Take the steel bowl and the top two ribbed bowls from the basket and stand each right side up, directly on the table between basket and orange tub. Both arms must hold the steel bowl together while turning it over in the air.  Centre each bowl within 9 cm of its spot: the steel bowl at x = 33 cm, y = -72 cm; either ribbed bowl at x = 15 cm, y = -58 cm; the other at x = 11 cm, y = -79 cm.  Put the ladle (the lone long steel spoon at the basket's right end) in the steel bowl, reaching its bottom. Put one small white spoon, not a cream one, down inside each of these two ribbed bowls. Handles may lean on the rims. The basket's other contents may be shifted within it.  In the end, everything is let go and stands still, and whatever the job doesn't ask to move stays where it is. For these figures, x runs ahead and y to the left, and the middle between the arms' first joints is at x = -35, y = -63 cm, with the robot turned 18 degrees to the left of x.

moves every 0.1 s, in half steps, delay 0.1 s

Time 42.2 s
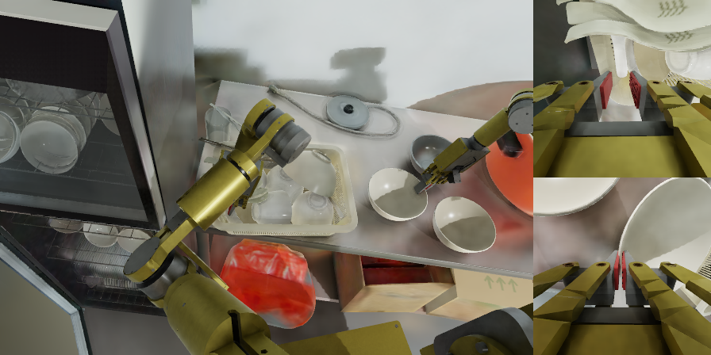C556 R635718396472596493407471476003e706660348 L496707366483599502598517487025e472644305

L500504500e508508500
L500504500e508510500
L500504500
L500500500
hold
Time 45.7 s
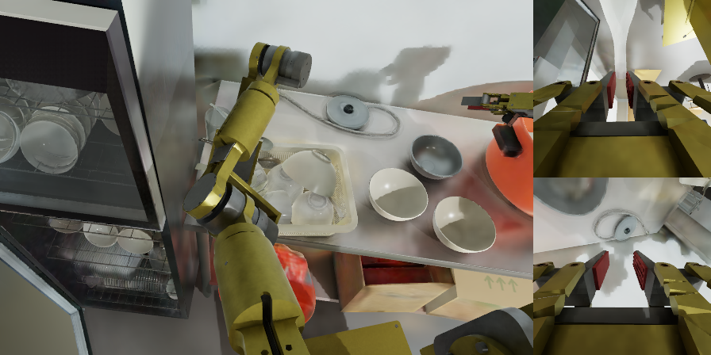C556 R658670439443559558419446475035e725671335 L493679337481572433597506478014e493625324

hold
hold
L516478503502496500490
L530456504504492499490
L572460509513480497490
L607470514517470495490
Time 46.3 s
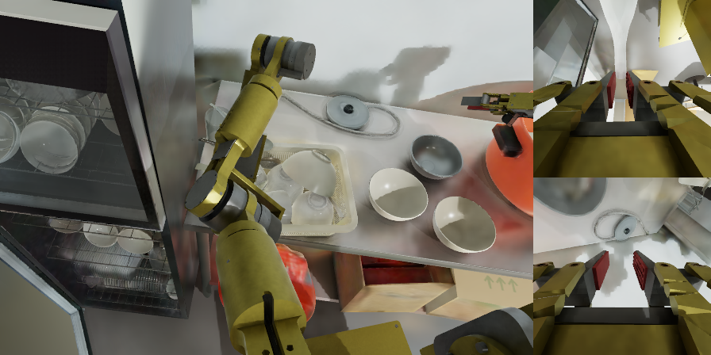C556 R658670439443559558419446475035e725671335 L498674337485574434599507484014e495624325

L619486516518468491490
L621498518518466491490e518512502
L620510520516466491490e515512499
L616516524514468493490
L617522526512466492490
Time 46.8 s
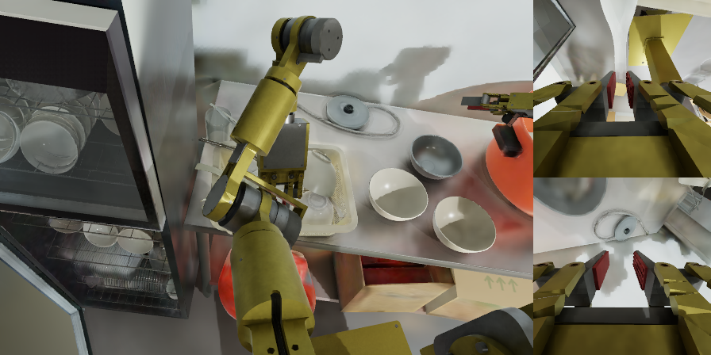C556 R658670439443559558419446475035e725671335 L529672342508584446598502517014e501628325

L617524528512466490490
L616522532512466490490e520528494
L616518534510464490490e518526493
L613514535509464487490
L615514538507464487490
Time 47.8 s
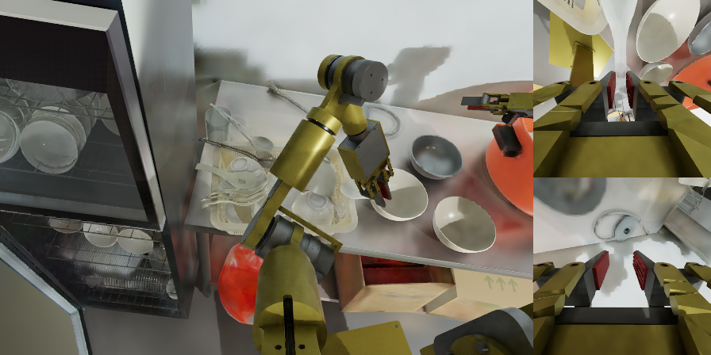C556 R658670439443559558419446475035e724671335 L591680364554582482561476576014e516644320

L606514550502462480490
L606524550500462478490
L604532550499462475490e517546469
L594544548497464475490e507544467
L582556547497468475490
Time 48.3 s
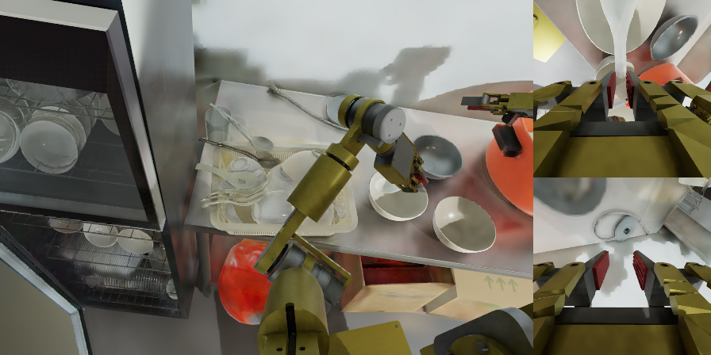C556 R658670439443559558419446475035e724671335 L620685378572569507523466591014e523655313

L558564528497478483490
L533568511498488491490
L512566502e478508496
L502558498e466498505
L492546500
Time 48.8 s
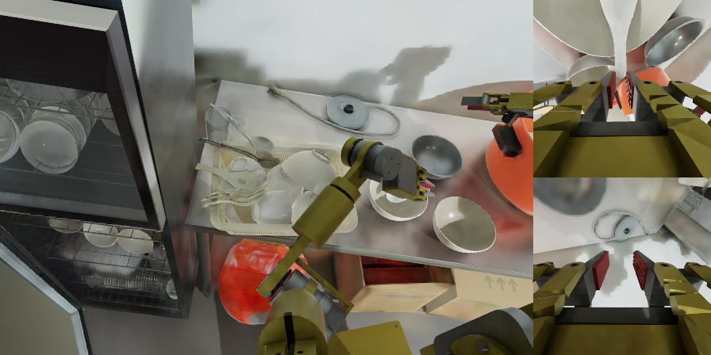C556 R658670439443559558419446475035e724671335 L630702384578560517506466594014e524663306

L498530502
L500514500500500500520e481490512
L500504500500500500520e474484517
L496504501500502502518
L498502502500500502505
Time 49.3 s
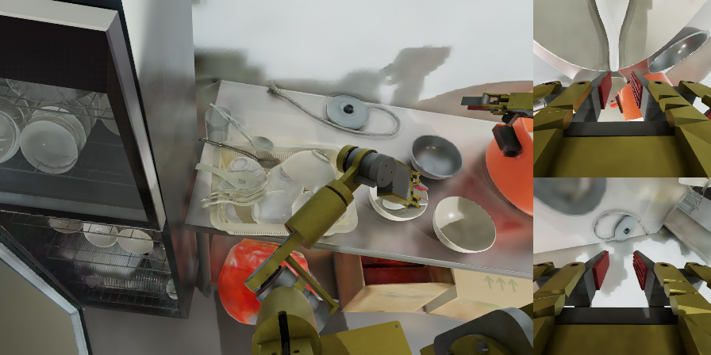C556 R658670439443559558419446475035e724671335 L631706384578560517506466594030e519662307

L500500500
hold
hold
hold
L496490499
L490482498
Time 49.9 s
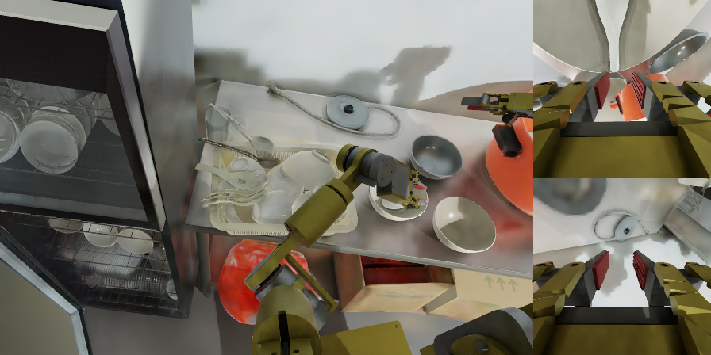C556 R658670439443559558419446475035e724671335 L630706384577561517506466594032e518661308

L480462496
L473446494e461486510
L453448501497498504500e452478517
L436456505494494509500
L409470516489486516500
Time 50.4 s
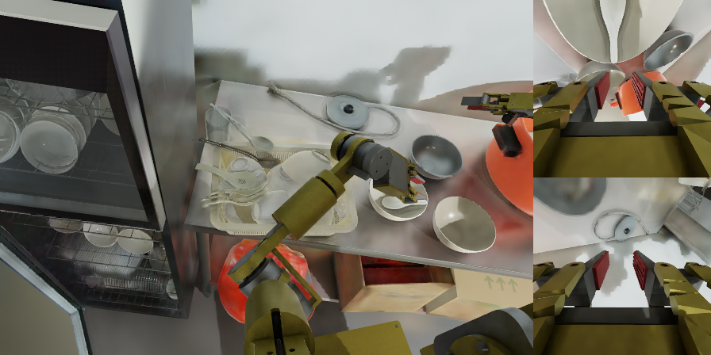C556 R658670439443559558419446475035e724671335 L622696383576563516506469595032e511658310

L385484522483482523500
L376484526485480525500
L378480526485480525500
L377476522485480523500
L379472522487478522500e479466514
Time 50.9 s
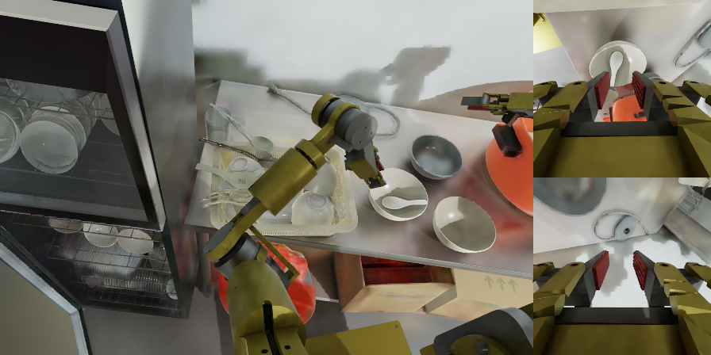C556 R658670439443559558419446475035e724671335 L592691388558580517495484598032e500648316

L378476520489478522500e485472511
L382476519489478522500
L378478518489478522500
L376480518491478523500
L376492518493476523500e487480503
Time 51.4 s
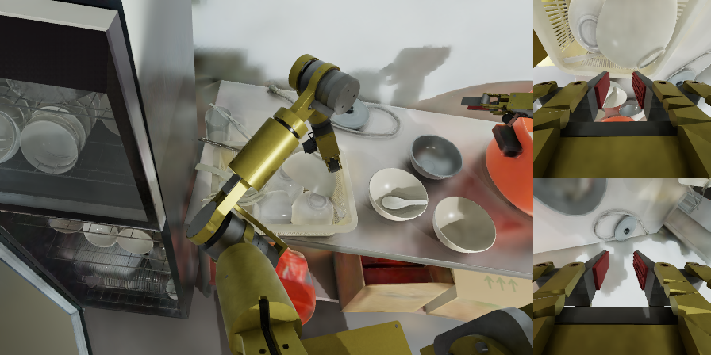C556 R658670439443559558419446475035e724671335 L560685392536592516477492597032e494638319

L376504516493476523500e494492501
L379518512492478521500
L380526510494478519500
L404536511497482516500
L429544510497486514500e506520493
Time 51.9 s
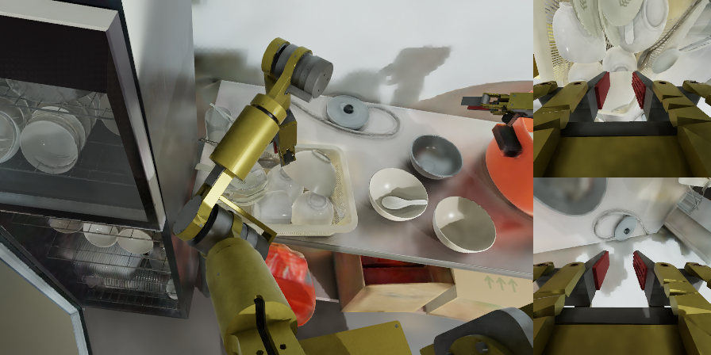C556 R658670439443559558419446475035e724671335 L528689396515598516459491591032e489634319

L466548507498494508500e520528494
L499550506
L505536503
L502522502
L500510502
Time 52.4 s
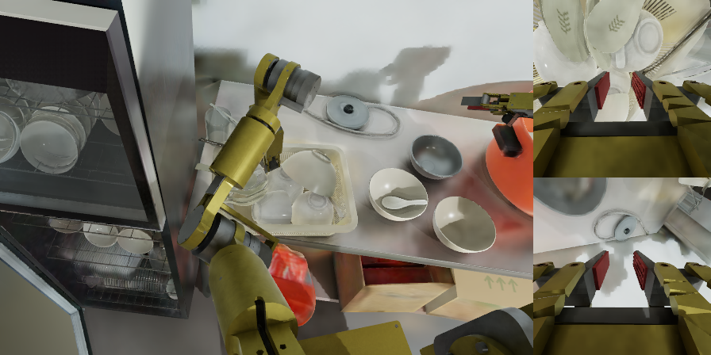C556 R658670439443559558419446475035e724671335 L522699398509598515456490589032e491639317

L500504500
hold
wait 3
L500508500500496498495
L502516502501492496495
L496520499499496496500
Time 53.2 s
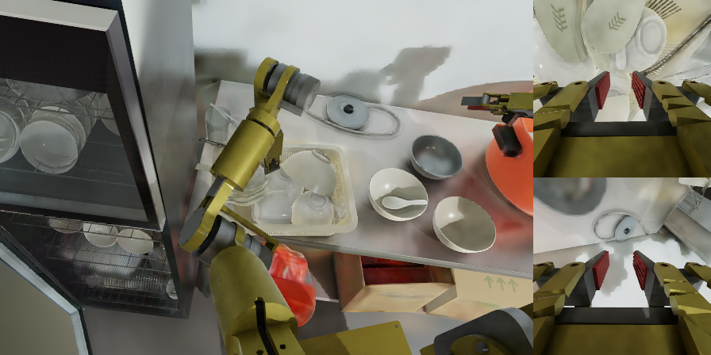C556 R658670439443559558419446475035e724671335 L522701398510598516454490588029e491640317

L489520496
L489518496
L493518496e508520491
L496510499e509516494
L502504498
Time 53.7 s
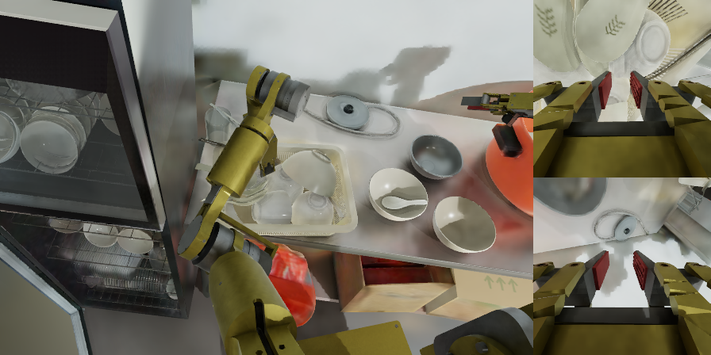C556 R658670439443559558419446475035e724671335 L520706398511598516453491588027e490643315

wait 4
L500502500
L500504500502500502500
hold
L500504500
L500504502
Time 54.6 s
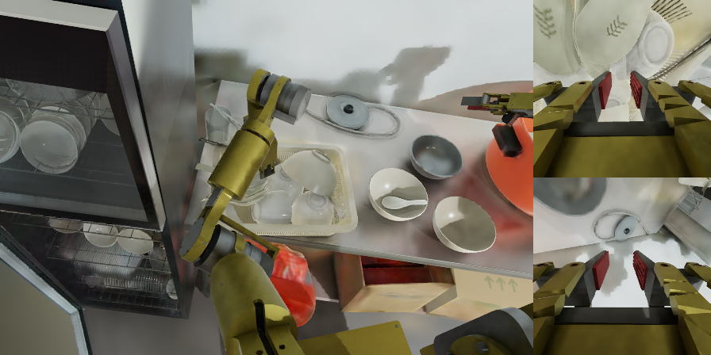C556 R658670439443559558419446475035e724671335 L520707398510598516453491588027e491644315

L502506502
L502506500
L502504500
Le509510498
Le509508498
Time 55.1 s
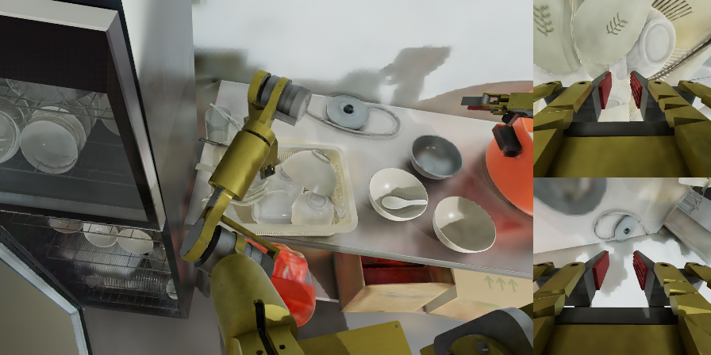C556 R658670439443559558419446475035e724671335 L520707398510598516453490588027e491644315

hold
hold
hold
L500504500500500500473
L500504500500500500473
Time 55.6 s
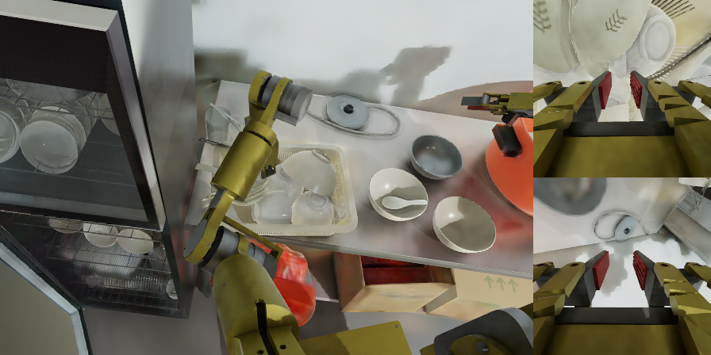C556 R658670439443559558419446475035e724671335 L520708398510598517453490588022e492645315

L500504500500500500484
L500502500500500500487
L502498500502500500487
L502496502504500499487
L507490507512500500490
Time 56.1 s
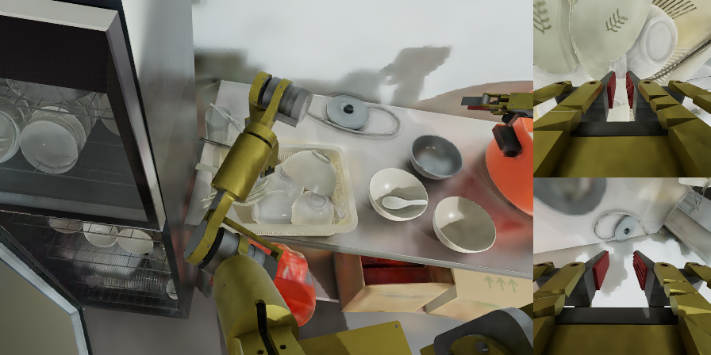C556 R658670439443559558419446475035e724671335 L520708398510598517453490588014e492647314

L512484511518498502490
L513484509524498503490
L508486510529498506490e512566453
L507490507533498509490e522576441
L511492506537498510490
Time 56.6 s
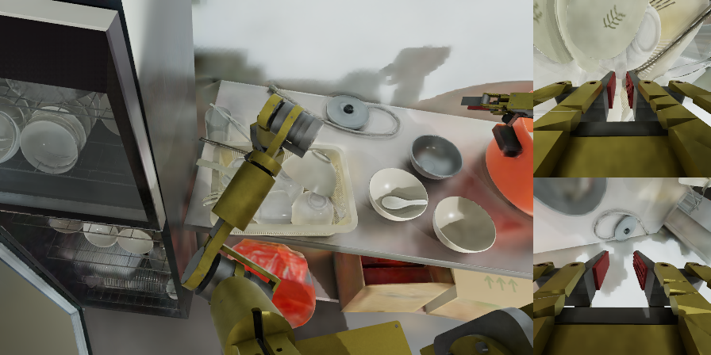C556 R658670439443559558419446475035e724671335 L522704401506592538452469582014e492657305

L509492506537496510490
L507492506537496510490e534572425
L505492505536496512490e551574419
L508494502535496509490
L506494501534496511490
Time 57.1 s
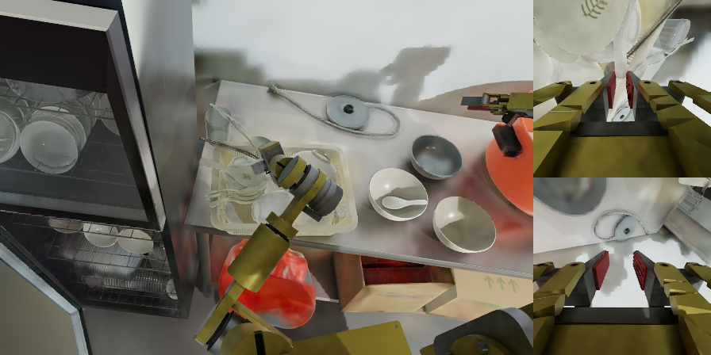C556 R658670439443559558419446475035e724671335 L524700405495573568454438563014e499675286

L502494502536494512490e560554404
L505492503534494505490e578548406
L506494499527492497490
L505482507520494490490
L508476510516498483490e552510466
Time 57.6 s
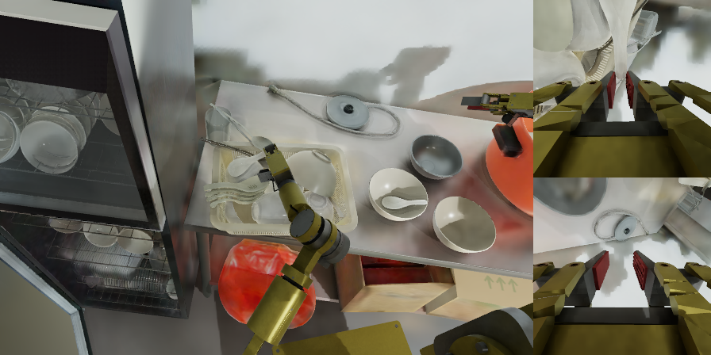C556 R658670439443559558419446475035e724671335 L525695407489548587454420538014e510685266

L504476509511500484490e561508474
L500488500505498487490
L498494500501498494490
hold
hold
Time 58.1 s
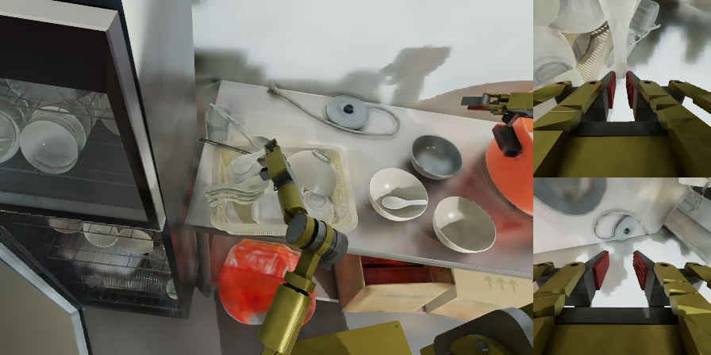C556 R658670439443559558419446475035e724671335 L527692408493543590446423533014e518686263

hold
L508482512
L520464524
L558448526498508498490
L589444522497516493490
L607442514496520491490
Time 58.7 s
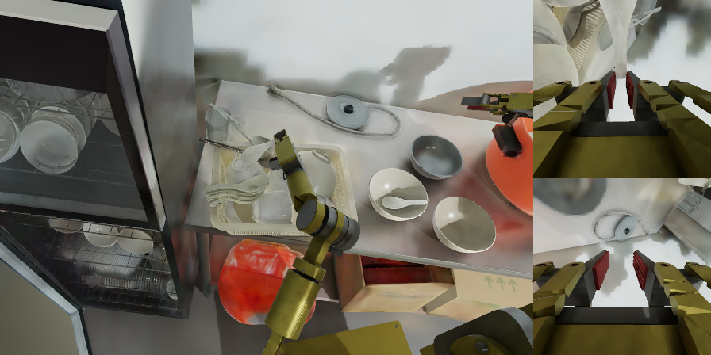C556 R658670439443559558419446475035e724671335 L535684412497544590445424536014e521685270

L613446507494522491490
L617452497496522491490
L617458487496522491490
L617470475494524491490e496482538
L617476469494524491490e488484536
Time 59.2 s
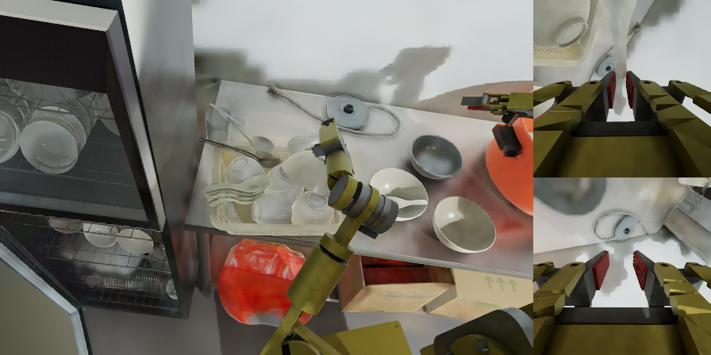C556 R658670439443559558419446475035e724671335 L566673411519549585448432551014e528680282

L614490470493524493490
L618498471494524491490
L617508469494524491490
L615518466494524491490e507494507
L614522462494526491490e503496507
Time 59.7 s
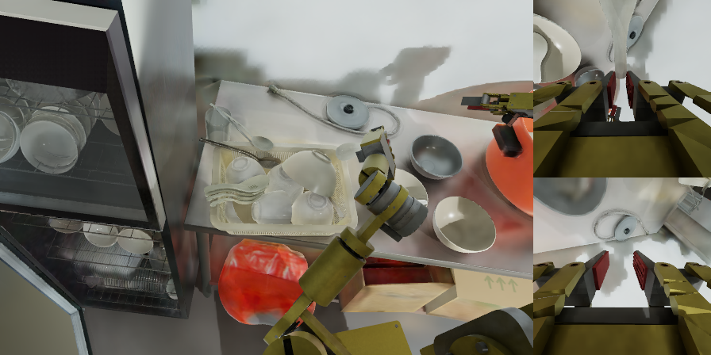C556 R658670439443559558419446475035e724671335 L597672402542551575455439566014e530677287

L612524460494526491490
L613522458494524491490
L612518453494524491490
L610516449494526489490
L609516447494526489490e503492513
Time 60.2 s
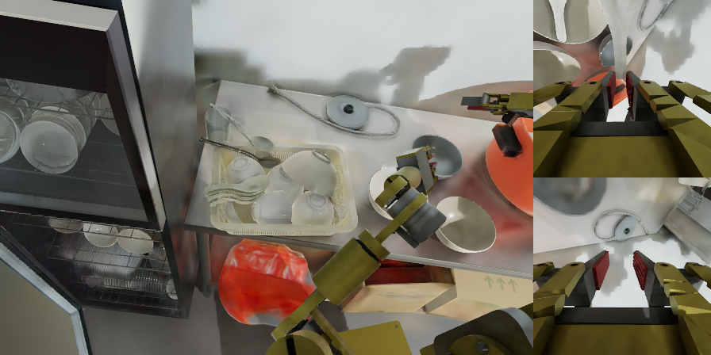C556 R658670439443559558419446475035e724671335 L630677389565549558469448579014e533676288

L606514442492526488490e503490517
L604510440494526491490
L601516437494526491490
L597524434494528489490
L584542438494524489490
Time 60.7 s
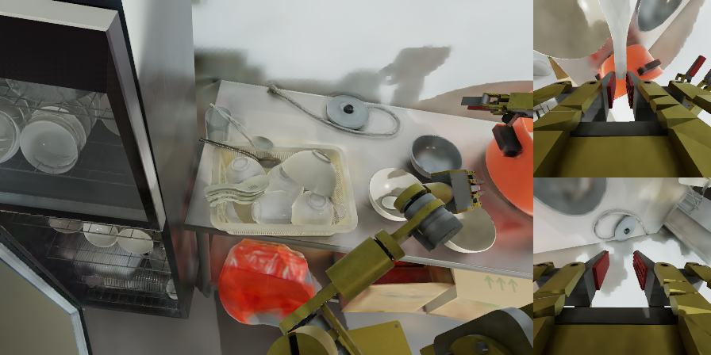C556 R658670439443559558419446475035e724671335 L658682372582544536485456588014e536674291

L575556442494522491490
L552566457495516493490e502498502
L529568477496508497490
L512564490
L502558498
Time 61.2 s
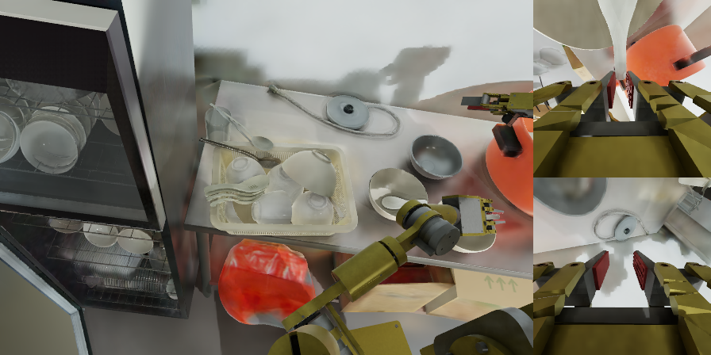C556 R658670439443559558419446475035e724671335 L671696363588540524494459591014e537673291

L500544500
L500532500
L500514498500500500520
L500504500500500500520e506504489
L500502500500500500518e508504491
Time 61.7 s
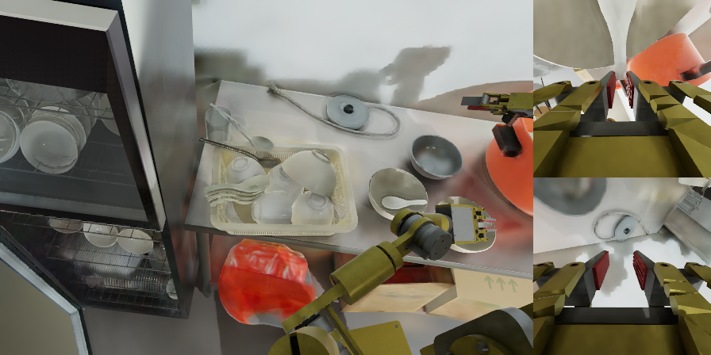C556 R658670439443559558419446475035e724671335 L671705363588540524494459591021e537674290

L500500500500500498505
hold
hold
hold
L494492499
L488484498
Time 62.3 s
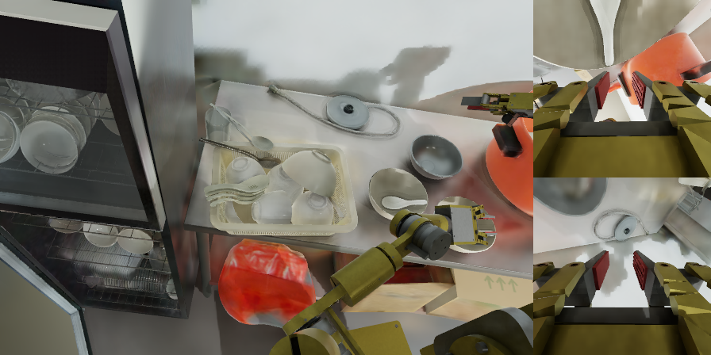C556 R658670439443559558419446475035e724671335 L671704363589540524494459591032e537674289

L477466493
L467454491
L452458506513502507500
L438466522527506516500
L417482546548512526500
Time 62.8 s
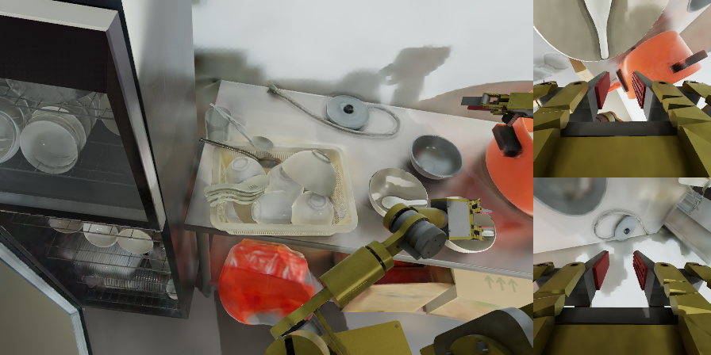C556 R658670439443559558419446475035e724671335 L660695364587542526498451587032e529675290

L403496566564516536500e444490525
L396502571565518542500e449488520
L401498567561520541500
L396498569559522543500
L393496566558522545500e449482518
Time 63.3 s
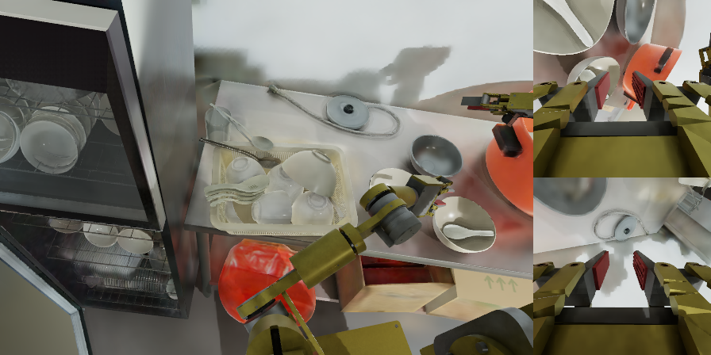C556 R658670439443559558419446475035e724671335 L634695381575554539536418543032e513670298

L391494564556524546500e462488508
L394492558550524545500
L390490559547524548509
L388488557547526550509e454474515
L389486555545528552538e464482505
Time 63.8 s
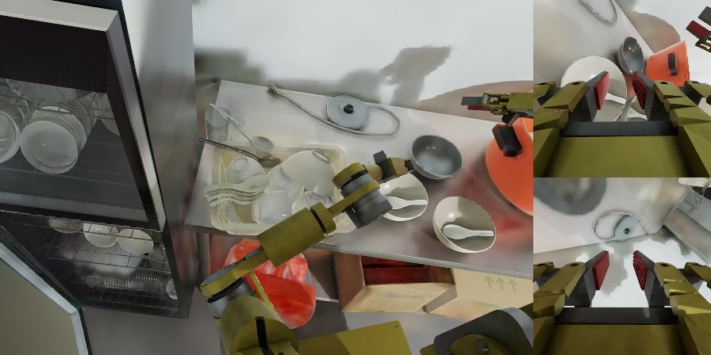C556 R658670439443559558419446475035e724671335 L607693395561561550573432495036e499663304

L392486551539526549533
L390482551539528551524
L386482550536528554506e456470507
L388482547532528553500e471482500
L398484540529526549500
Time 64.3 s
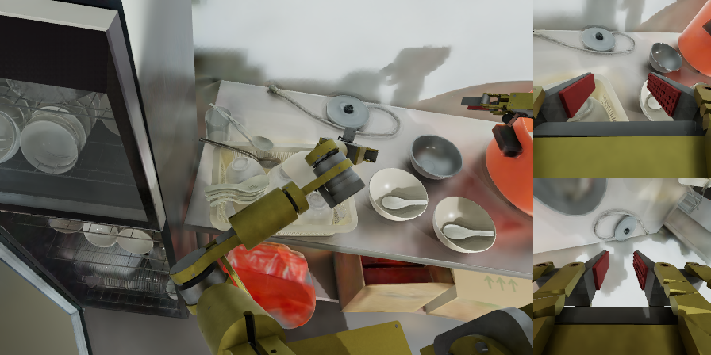C556 R658670439443559558419446475035e724671335 L578690409544567560588483455071e487655306

L428506524518518532500
L456528507509508516500e499526477
L480530498503504507500e520546471
L495528493
L500512498
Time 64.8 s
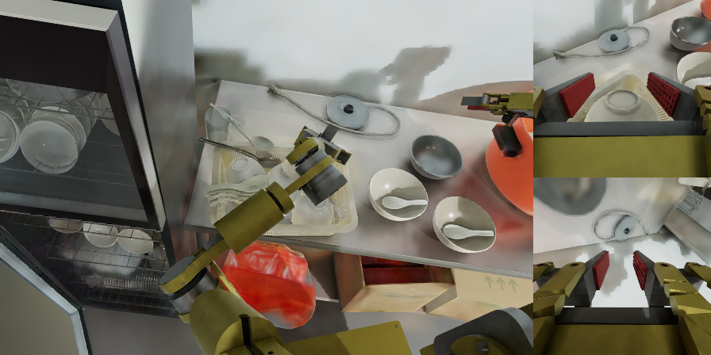C556 R658670439443559558419446475035e724671335 L564693413537568563583506445071e484656303

L500504500e505510495
Le505508495
hold
hold
hold
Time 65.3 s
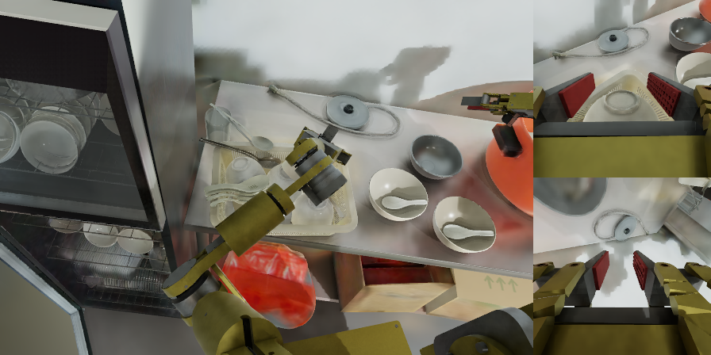C556 R658670439443559558419446475035e724671335 L564693413537568563583506444071e485658302

L500506498
L500510498502500500500
L498518500504500501500e514526480
L500526498504502501500e517532475
L501530496
L499528496502502500500
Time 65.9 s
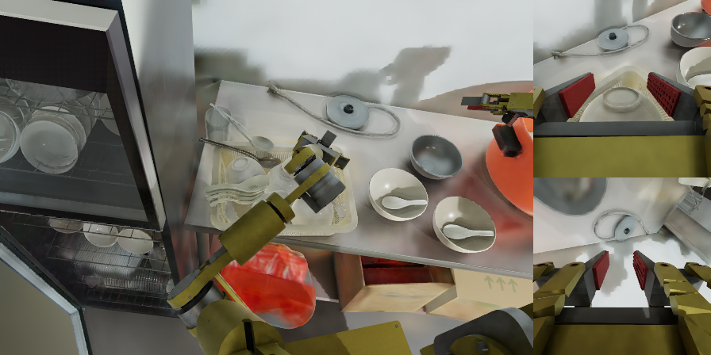C556 R658670439443559558419446475035e724671335 L564697412537567564582508444071e487662299

L495524495
L493520493e508522479
L495512495500500500466e512520482
L499508496500498498466
L498506498500500500460
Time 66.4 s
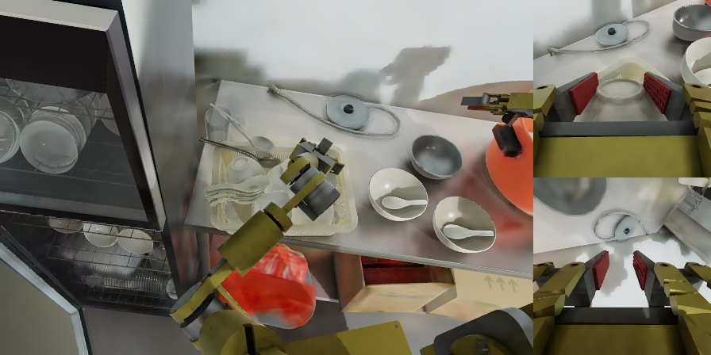C556 R658670439443559558419446475035e724671335 L563702411538566565582509444062e488666295

L500502498500500500460
L502498500500500500460
L500500500500500500460
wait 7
L498488498505500497490
L497474495508500491490
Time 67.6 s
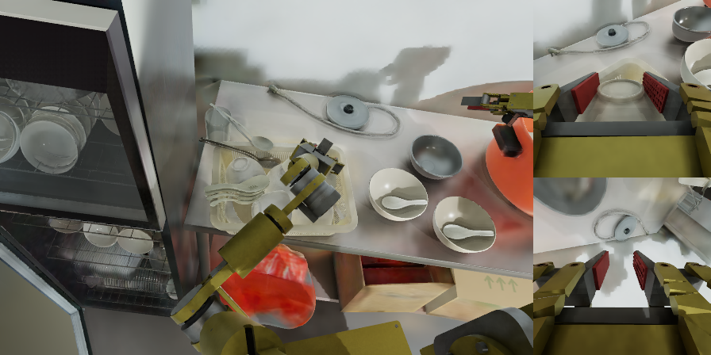C556 R658670439443559558419446475035e724671335 L563702411538565566582509444060e488667293

L493472493508500489490
L489470492510500490490
L486468487513500488490
L483468484515500485490
L478468479516500483490
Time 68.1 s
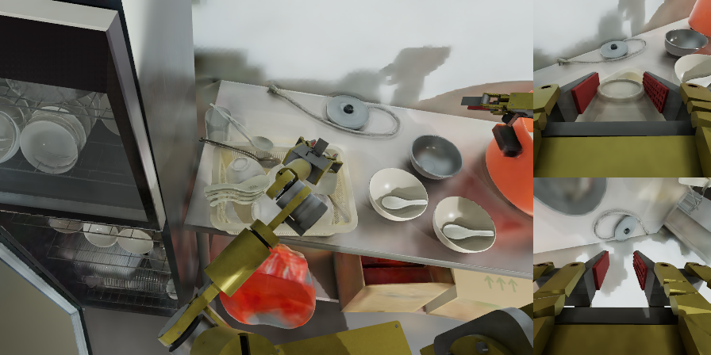C556 R658670439443559558419446475035e724671335 L561693409545552572583506444060e482671283

L473470474516498483490
L467474471516500483490
L462482466516500483490
L457488463513500484490
L457492459513500484490
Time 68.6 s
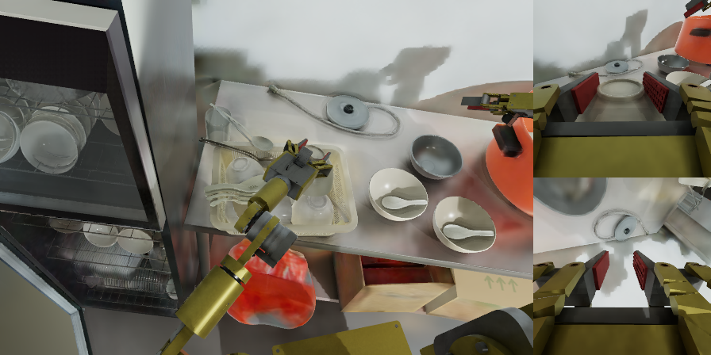C556 R658670439443559558419446475035e724671335 L553686402551534579583502445060e475673266

L455496460513500486490
L457504459508500489490
L461510463506500493490
L464512468506500493490e459468463
L472516476
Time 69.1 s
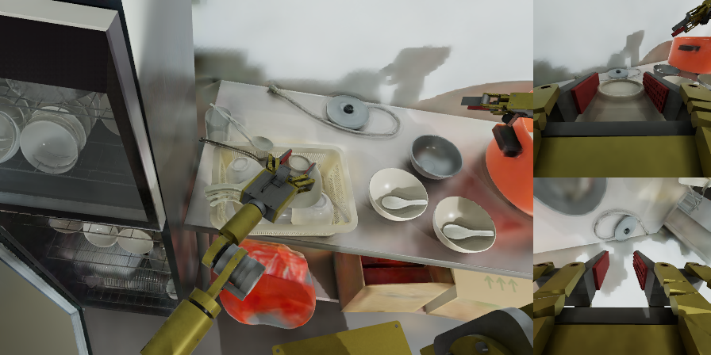C556 R658670439443559558419446475035e724671335 L542684392555519582583498445060e464669251

L483522482
L491518492
L496516497
L498508498500500498514
L500502500500500498514
